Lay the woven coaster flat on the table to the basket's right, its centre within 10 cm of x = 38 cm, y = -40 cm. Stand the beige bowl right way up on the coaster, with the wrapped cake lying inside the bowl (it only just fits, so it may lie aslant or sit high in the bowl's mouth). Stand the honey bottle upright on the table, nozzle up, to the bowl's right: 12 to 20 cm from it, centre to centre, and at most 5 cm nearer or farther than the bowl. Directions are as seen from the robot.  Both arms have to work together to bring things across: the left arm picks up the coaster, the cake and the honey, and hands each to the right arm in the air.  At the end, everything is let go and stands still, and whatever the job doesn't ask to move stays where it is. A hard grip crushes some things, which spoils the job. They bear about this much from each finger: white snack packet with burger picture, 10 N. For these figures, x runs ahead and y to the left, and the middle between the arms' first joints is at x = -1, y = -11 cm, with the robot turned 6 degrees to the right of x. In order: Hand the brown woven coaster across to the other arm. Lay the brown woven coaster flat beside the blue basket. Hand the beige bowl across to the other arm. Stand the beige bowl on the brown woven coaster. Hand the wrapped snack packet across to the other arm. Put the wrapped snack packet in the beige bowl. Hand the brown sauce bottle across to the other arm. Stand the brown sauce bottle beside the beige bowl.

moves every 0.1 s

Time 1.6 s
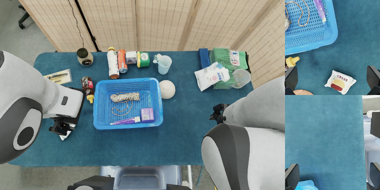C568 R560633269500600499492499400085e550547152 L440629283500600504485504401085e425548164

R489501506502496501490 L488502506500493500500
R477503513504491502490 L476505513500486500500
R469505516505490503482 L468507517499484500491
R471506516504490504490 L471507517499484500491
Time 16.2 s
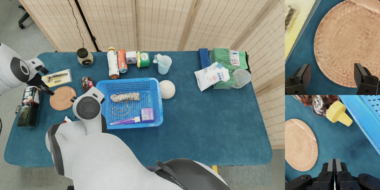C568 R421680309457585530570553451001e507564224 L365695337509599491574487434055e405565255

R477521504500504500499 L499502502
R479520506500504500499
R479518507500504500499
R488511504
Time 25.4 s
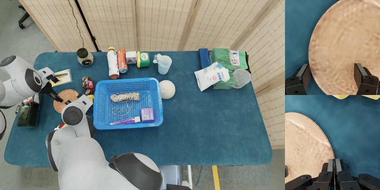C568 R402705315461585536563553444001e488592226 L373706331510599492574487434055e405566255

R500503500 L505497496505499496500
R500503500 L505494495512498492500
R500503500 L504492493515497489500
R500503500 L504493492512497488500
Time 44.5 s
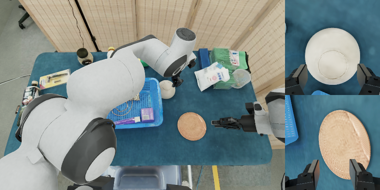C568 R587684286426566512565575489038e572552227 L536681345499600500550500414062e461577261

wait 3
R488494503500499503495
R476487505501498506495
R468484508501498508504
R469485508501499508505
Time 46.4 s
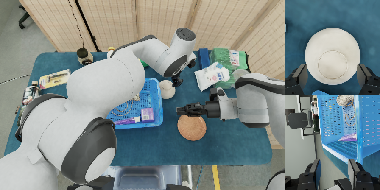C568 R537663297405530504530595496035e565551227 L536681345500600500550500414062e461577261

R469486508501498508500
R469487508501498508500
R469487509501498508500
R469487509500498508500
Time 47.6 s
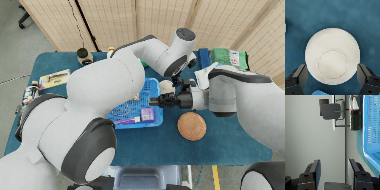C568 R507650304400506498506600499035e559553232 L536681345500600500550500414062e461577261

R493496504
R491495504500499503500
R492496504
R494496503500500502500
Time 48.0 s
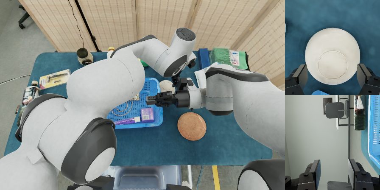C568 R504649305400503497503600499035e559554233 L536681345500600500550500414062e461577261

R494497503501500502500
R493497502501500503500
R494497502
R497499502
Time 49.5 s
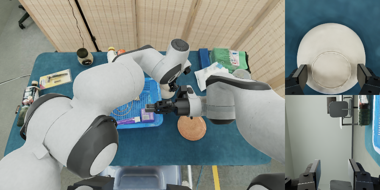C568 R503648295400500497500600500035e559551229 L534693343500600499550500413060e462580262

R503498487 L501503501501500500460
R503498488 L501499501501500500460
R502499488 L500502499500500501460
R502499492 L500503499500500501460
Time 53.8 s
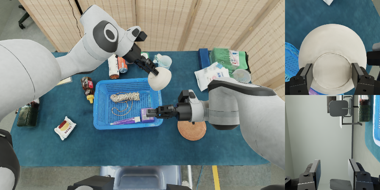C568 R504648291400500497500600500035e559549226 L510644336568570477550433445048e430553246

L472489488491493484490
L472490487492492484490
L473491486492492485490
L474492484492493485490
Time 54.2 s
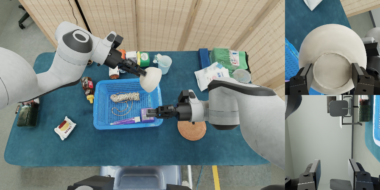C568 R504648291400500497500600500035e559549226 L498639331584549478538417460048e424551242

L474493484492493484490
L474495482492492484490
L474497480492493485490
L475497480491493485490
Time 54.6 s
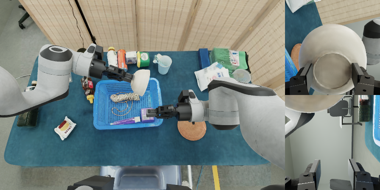C568 R504648291400500497500600500035e559549226 L487637324595525483521405475048e418550239

L475496481491493485490
R497500508 L476498479492492485490
R494500517 L479499477492493485490
R492501524 L482501474492493485490
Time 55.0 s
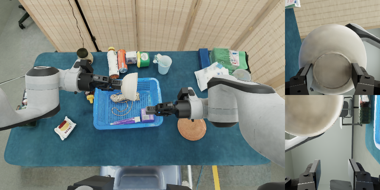C568 R503647295400500497500600500035e559550227 L477636315600501492500401488048e413550237

R491503523 L483502473492493485490
R492502521 L483504473491492485490
R492501521 L483503473491493484490
R488501517 L490502484495496491490
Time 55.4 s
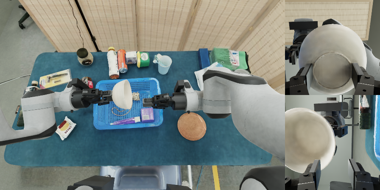C568 R500647303400500497500600500035e558553232 L470637305598479504479402499048e409551237

R484502513 L497501496
R479502507 L503499503
R478502504 L503500500
R483502502 L500502498
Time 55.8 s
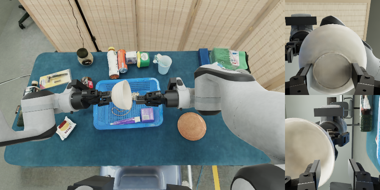C568 R492647305400500496500600500035e556554233 L470637305598479504479402499048e408551237

R487502501 L500501498
R489501501
R488501501
R489501501
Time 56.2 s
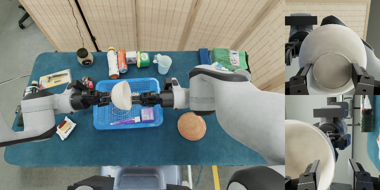C568 R488648305400500496500600500035e555554233 L470637305598479504479402499048e408551237

R492501501
R493501501
R492501501
R492501501
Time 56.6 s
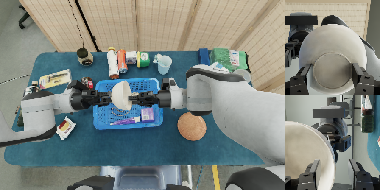C568 R485648305400500496500600500035e554554233 L470637304598479504479402499048e408551237

R495501501500500500465
R498501501500500500465
R499501501500500500468
R499501501500500500477
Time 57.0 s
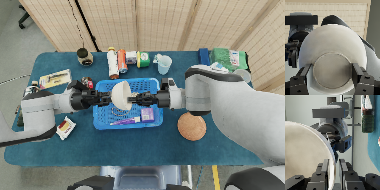C568 R485648305400500496500600500009e553554233 L470637304598479504479402499048e408551237

R499501501500500500487
R499501501500500500494
R499501501500500500494
R499501501500500500494
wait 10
L500500500500500500527
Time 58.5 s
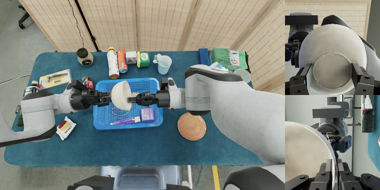C568 R484648305400500496500600500006e553554234 L470637305598480504480402499048e408551237

L500500500500500500527
L500500500500500500527
L499502501501500501520
R500497499 L499503502501499501512
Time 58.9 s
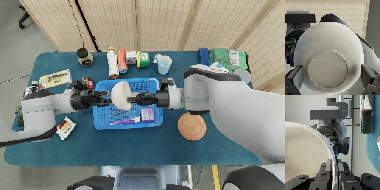C568 R484648305400500496500600500006e553554234 L470636304598479503479402499073e408551237

R501498498 L498502502
R502499499 L498502501
R502499499
R501499499
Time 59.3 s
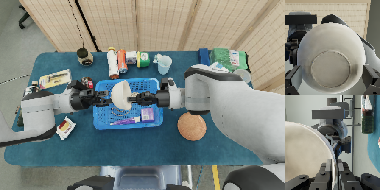C568 R484648305400500496500600500006e553554234 L470637304598479504479402499075e408551237

hold
hold
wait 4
L487502500
L474505499
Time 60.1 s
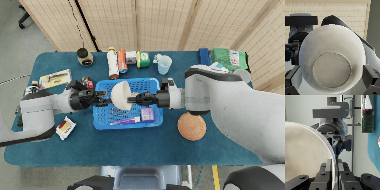C568 R484648305400500496500600500006e553554234 L467638305598480504480402498075e407551237

L465507497501501503500
L468507495502501505500
R514501497499502494494 L474506494504502509500
R528502494498503488494 L476507491506502512500
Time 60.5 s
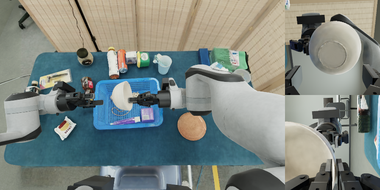C568 R490649305400509498509600499006e554552230 L453642303600491502492401493075e405551234

R537500491498504485494 L475508490507501515500
R535499490498503487494 L476507490508501516500
R532505491498503487494 L477509489508501517510
R533505491497503487494 L476510489507502517510
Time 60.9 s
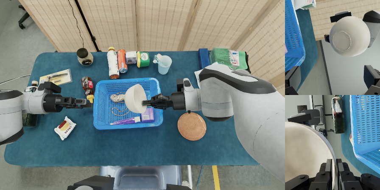C568 R502650301403526502526597495006e555546219 L444645300599513501513402482082e409547228

R534505491498503486494 L475514488507501517500
R532506491498503487494 L475516489508501517500
R531511491498504487494 L476518489508501517500
R532513491498503487494 L477519489508501517500
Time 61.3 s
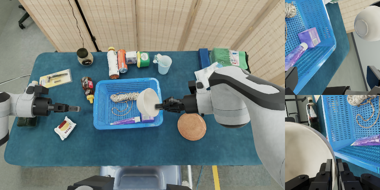C568 R516653298411545506544589491006e556542210 L433652296593537503536412471085e414543221

R532512491498503487494 L476519489508501517500
R532511492498503488494 L475520488508501517500
R531513492498503487494 L475519489508501517500
R532513491497503487494 L475519490508501517500
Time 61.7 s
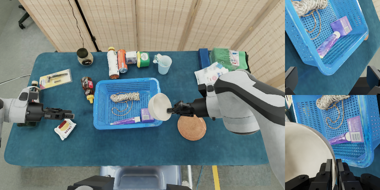C568 R530659295421561508560579486006e557541203 L422661292581559507556428460085e419541216

R531511492498503487494 L476520489508501517500
R532511491498503487494 L475520489508501517500
R532513491498503487494 L475520489508501517500
R532513491498503487494 L476520490508501517500
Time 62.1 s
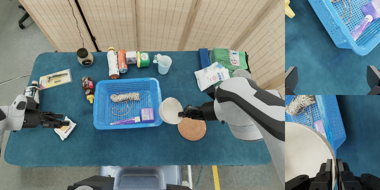C568 R543664292435575509573565481006e557540199 L410670289564576515571449451085e424540211

R532513491498503488494 L477521490508501516500
R532513491497503488494 L478523490507501515500
R530514491497503488494 L480523492507501514500
R529516492498503488494 L482523494507501513500
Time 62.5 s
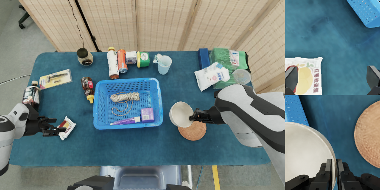C568 R556669289450586509583551475006e557540197 L401679285546586522579472445085e425540210

R528518492498502488494 L485520495506500511500
R528519492498502488494 L487519496505500509500
R528520493498503489494 L488515497504500508500
R527521493498503489494 L489514497504500508500
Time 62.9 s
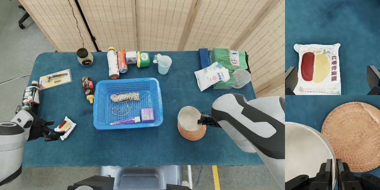C568 R568677286466593509589535470006e558540199 L395686283534590528582486444085e423540212

R527521493498502489494 L492511497503500507500
R525521494498502489494 L494509498503500505500
R519524495498502492494 L494508499502501504500
R515526496499501494494 L493508498502500504500
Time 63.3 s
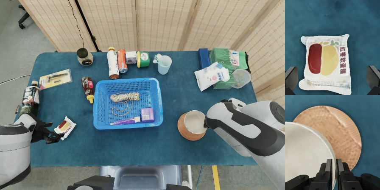C568 R578687284480598507592522467006e559542206 L391691282527591531582495443085e421541215

R508525499 L493508498502500505500
R503522500 L494508499503500505500
R500517501 L497505499502500503500
R500513501
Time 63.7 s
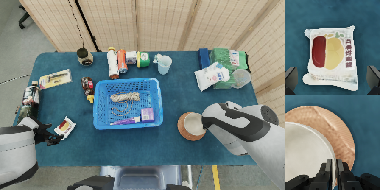C568 R579694284480598507592521467006e560544213 L389693281523591533582500443085e419542217

R500507501500500500528 L500498502
R500503500500500500528
R500501500500500500527
R500501499500500500518
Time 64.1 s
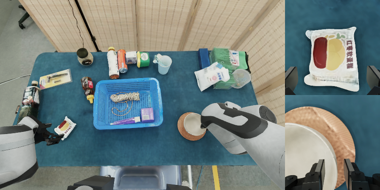C568 R579695284481598507592521467029e561544215 L389693281523591533582501443085e420541217

R500501499500500500509
hold
hold
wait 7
R502486499
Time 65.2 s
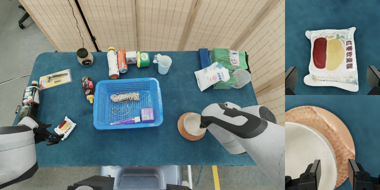C568 R579695284481598507592521467034e560544213 L390693281523591534582501443085e420541217

R504472499
R504460497
R502460496
R501476496
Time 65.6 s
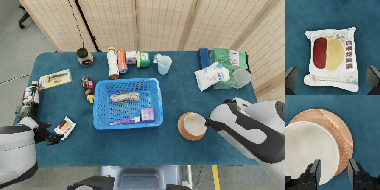C568 R580680284480598508592521467034e559540200 L390693281523591534582501443085e420541217

R502477499499500501500
R505472500499499503500
R506471501
R510471501501498505510
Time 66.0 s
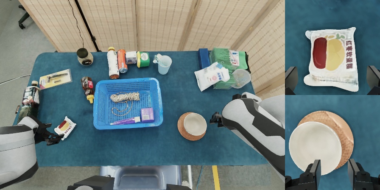C568 R582670284477597508592524469035e558539193 L390693281523591534582501443085e420541217

R513475502501497507510
R513477504501498507508
R515475505502497507510
R515477505502495509510
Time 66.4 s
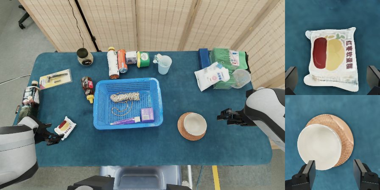C568 R588660286467594509590534474051e559539191 L390693281523591534582501443085e420541217

R517478505502496510508
R520477507502496510500
R515480507502496508500
R515479506501496508500
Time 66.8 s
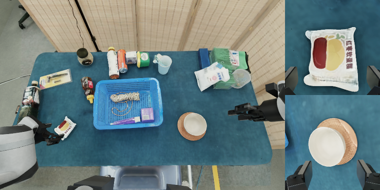C568 R595651289455589510586546480055e562540195 L390693281523591534582501443085e420541217

R511487502501498505500
R507491502500498505500
R506492502501498504500
R508488503501498504500
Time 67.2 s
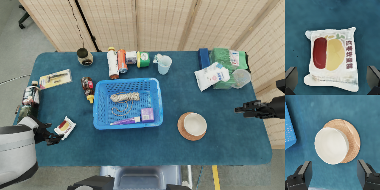C568 R599647290449585510584552483055e564541198 L390693281523591534582501443085e420541217

R508490501500499503500
R504493500500499503500
R505495502500499503500
R505495501500499503500
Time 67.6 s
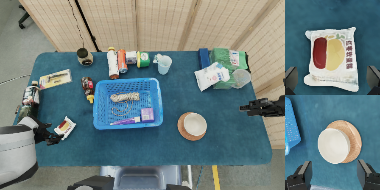C568 R601644291445583510582556485055e565541200 L390693281523591534582501443085e420541217

R505494500
R504493501500499502500
R502496499
hold
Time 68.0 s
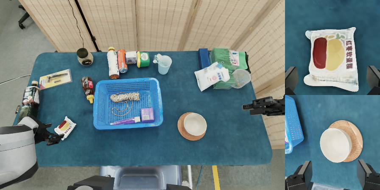C568 R602642291444582510581557486055e566541202 L390693281523591534582501443085e420541217

hold
hold
hold
L504510506
L508520513500498500500
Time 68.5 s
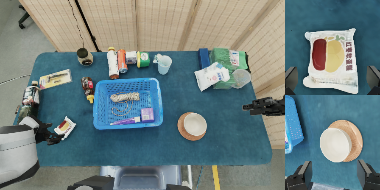C568 R602643291443582510581557486055e566542202 L391694283523591534582500443085e418542219

L509526516
L506524515
L502518510
L502517507
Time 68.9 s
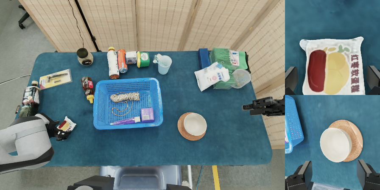C568 R602642291443582510581557486055e566542202 L394704287523591534583500444085e411547230

L502511504500499500488
L501504503500499500488
L499499501500500500491
hold
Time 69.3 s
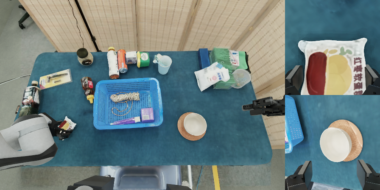C568 R602642291443582510581557486055e566542202 L394705288522591534583501445073e410548232

hold
hold
hold
hold
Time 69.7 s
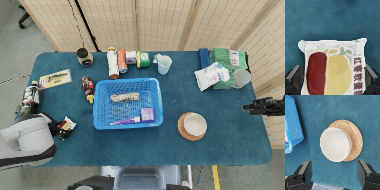C568 R602642291443582510581557486055e566542202 L394705288522591534583500445072e410548232

hold
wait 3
L500490500
L500479500
L501466500
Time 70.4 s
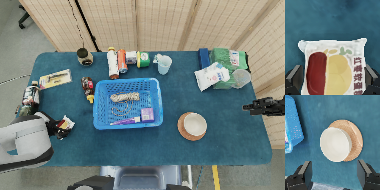C568 R602642291443582510581557486055e566542202 L393698289522591534583501445072e416545225

L502462498
L502459498
L500456499
L500473499
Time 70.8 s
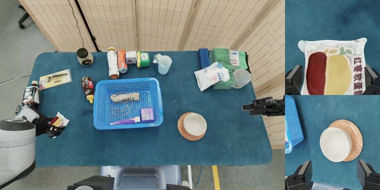C568 R602642291443582510581557486055e566542202 L394683289522591535583501445072e426540212

L501492498
L501506498
L499502502
L499498503
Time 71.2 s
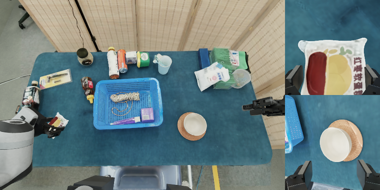C568 R602642291443582510581557486055e566542202 L394683288523591534583500444072e427540210

hold
hold
hold
R490499502500500501500 L513495502501504498500
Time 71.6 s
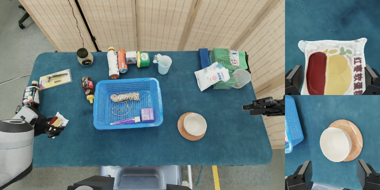C568 R602642291443582510581558486055e566541201 L395683288523591534583500444072e428540209

R479498503501500502500 L526491504502508496500
R472497503501500503500 L533488505502509495500
R475498503501501503500 L531489503502509495500
R476498503501501503500 L531490503502509495500
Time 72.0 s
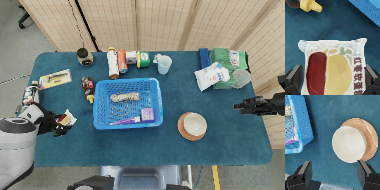C568 R592641292440579510578561486055e564541198 L408678290534588533574496433072e432539205

R475498504501500503500 L531490504502509495500
R473498504 L531489505502509495500
R475498504501501502500 L531489504502509495500
R475498503501501503500 L531489505502509495500
